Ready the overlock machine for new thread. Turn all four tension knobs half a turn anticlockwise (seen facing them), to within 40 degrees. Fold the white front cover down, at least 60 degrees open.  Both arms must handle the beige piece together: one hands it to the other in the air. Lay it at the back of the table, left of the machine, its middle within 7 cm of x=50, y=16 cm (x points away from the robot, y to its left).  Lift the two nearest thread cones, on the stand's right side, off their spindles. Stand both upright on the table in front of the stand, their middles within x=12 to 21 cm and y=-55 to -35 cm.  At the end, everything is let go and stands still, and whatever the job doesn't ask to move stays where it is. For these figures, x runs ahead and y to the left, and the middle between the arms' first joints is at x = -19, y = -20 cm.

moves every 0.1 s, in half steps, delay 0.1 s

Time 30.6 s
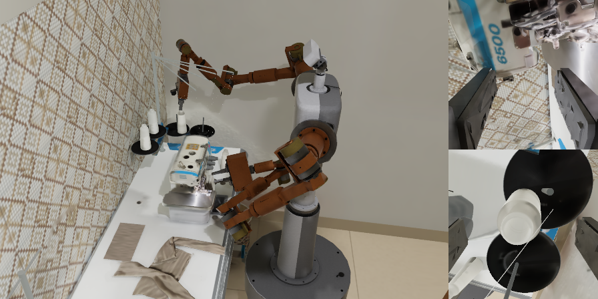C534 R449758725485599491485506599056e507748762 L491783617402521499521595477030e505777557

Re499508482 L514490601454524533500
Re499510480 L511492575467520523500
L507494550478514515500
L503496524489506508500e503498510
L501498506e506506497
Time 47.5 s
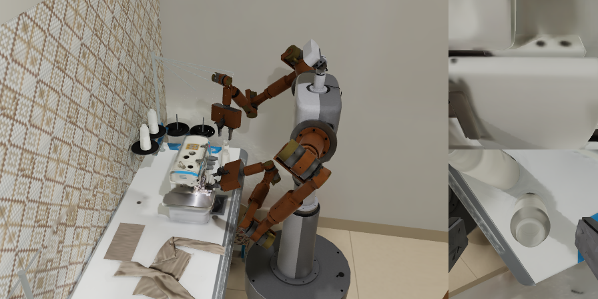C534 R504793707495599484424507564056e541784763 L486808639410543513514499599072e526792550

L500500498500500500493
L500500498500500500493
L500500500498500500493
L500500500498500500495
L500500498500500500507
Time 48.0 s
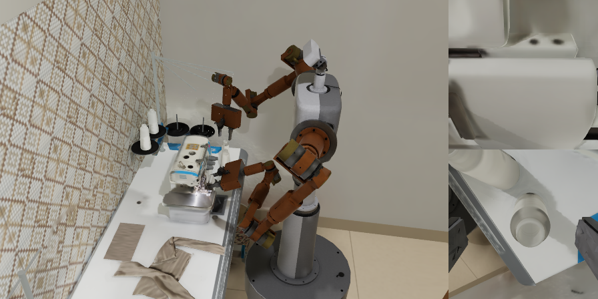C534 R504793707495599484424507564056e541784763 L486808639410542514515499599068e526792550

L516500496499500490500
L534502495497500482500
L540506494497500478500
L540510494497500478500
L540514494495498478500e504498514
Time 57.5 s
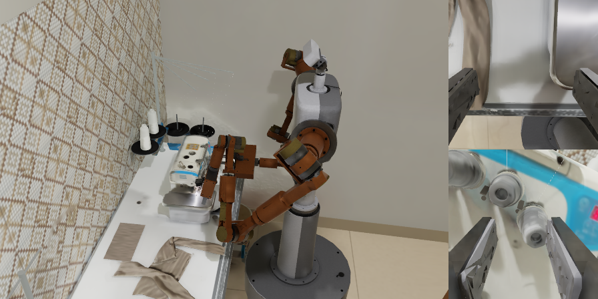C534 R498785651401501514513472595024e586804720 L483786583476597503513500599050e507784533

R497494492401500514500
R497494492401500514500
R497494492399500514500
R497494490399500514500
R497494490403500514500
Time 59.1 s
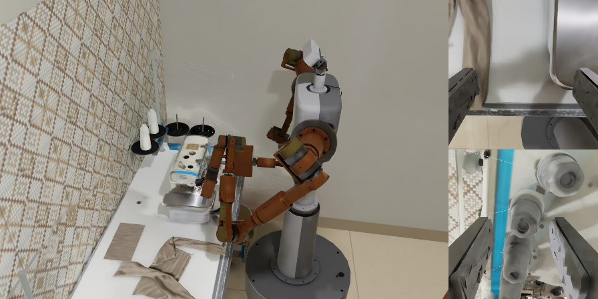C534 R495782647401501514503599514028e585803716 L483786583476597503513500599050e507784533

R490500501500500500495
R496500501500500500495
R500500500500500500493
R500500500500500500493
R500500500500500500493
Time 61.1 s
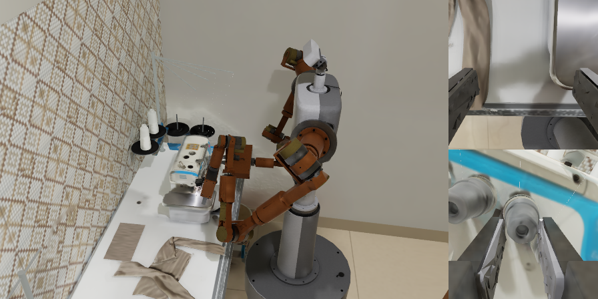C534 R493783647401501514512455589015e578802717 L483786583476597503513500599050e507784533

R500498498599500488500
R498498498601500486500
R498500500599500486500
R500500498599500486500
R500500498601500486500
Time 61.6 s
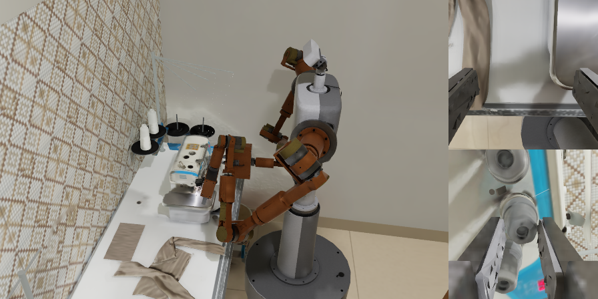C534 R493782647401501515500400510015e575802718 L483786583476597503513500599050e507784533

R500500500553498492500e506502501
R500498498506498499500e512502500
hold
hold
hold
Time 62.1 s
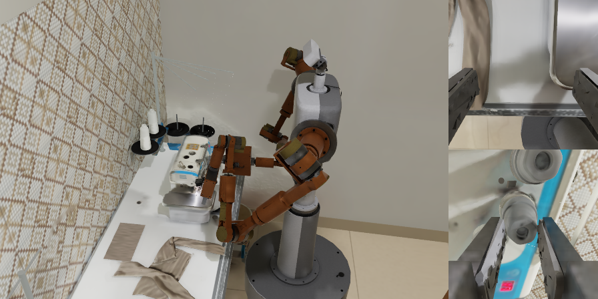C534 R493782647401501514495403476015e575802718 L483786583476597503513500599050e507784533

R500500500500500500514
R500500500500500500508
hold
hold
hold
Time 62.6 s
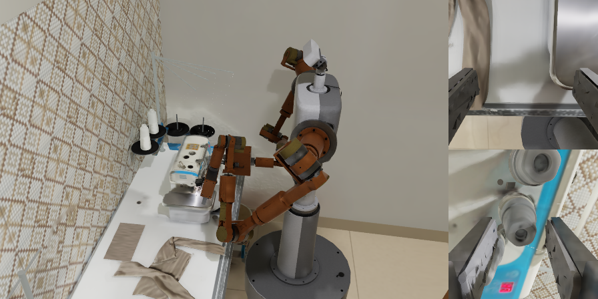C534 R493782647401501514496403476024e575802719 L483786583476597503513500599050e507784533

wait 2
R512500498478500503500
R524500499456500506500
R523496505469476506500
R518494510487450508500
R525498533490458501500e528508639
R534498544487470496500e561504617
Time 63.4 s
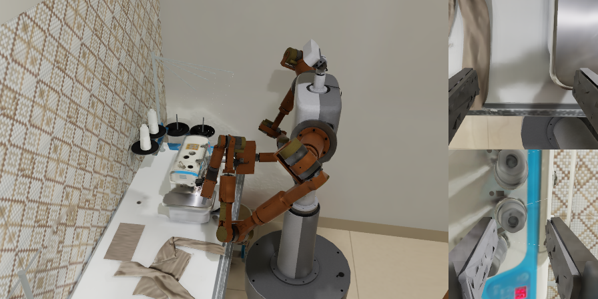C534 R498781649400498492502400500024e576803734 L483786583476597503513500599050e507784533

R534500538489478493500
R527500533493484495500
R514500516495492497500e537498531
R503502504e535502503
hold
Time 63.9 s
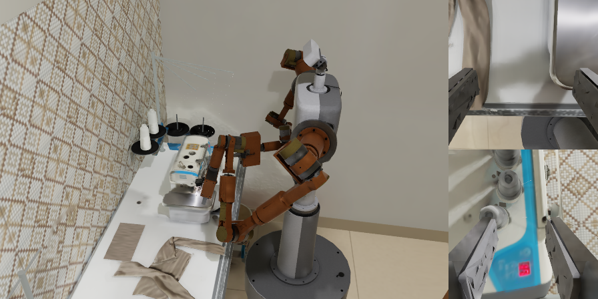C534 R505780656403501476497400508024e585803754 L483786583476597503513500599050e507784533

hold
hold
hold
hold
hold
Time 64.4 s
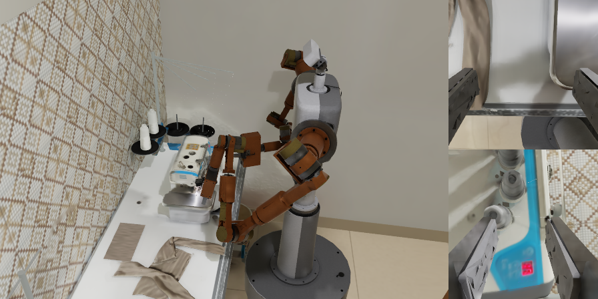C534 R505781656403501476497400508024e587803753 L483786583476597503513500599050e507784533

hold
hold
hold
hold
hold
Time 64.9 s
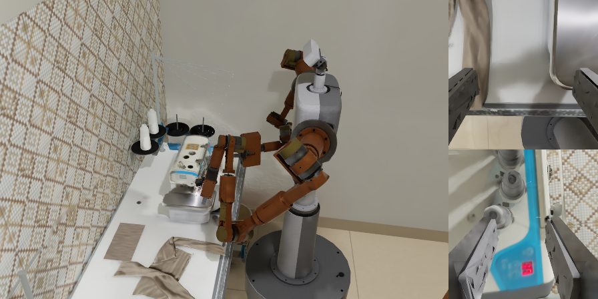C534 R505780656403501476497400508024e587803753 L483786583476597503513500599050e507784533

hold
hold
hold
hold
hold
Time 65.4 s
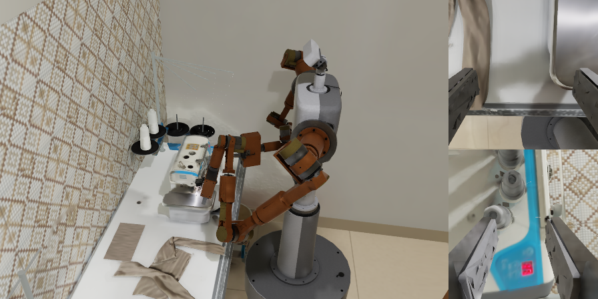C534 R505780656403501476497400508024e587803753 L483786583476597503513500599050e507784533

done
